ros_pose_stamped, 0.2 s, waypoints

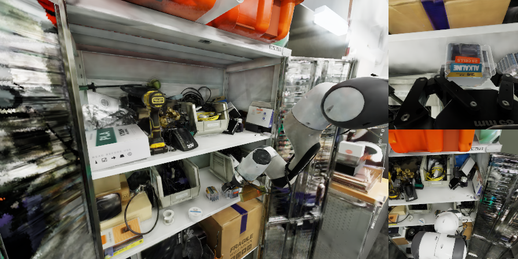R 726 -75 35, 59 -11 -80, 11 99 -6, 76. Camera 166 448 529, 86 -46 -22, -47 -88 1
pose: {position: {x: 0.7264, y: -0.0752, z: 0.0346}, orientation: {x: 0.041, y: 0.948, z: -0.047, w: 0.313}}
gripper: {position: 0.0762}

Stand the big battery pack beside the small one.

pose: {position: {x: 0.7264, y: -0.0752, z: 0.0346}, orientation: {x: 0.042, y: 0.948, z: -0.050, w: 0.312}}
gripper: {position: 0.0878}
